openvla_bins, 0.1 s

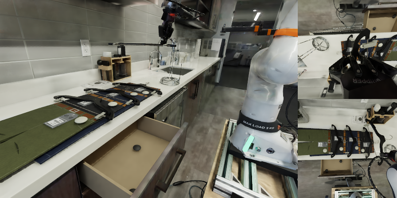R 84 -318 820, -17 88 45, -56 29 -78, 23. Camera 523, 3 -93 -37

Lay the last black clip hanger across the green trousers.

121 135 121 128 129 128 12
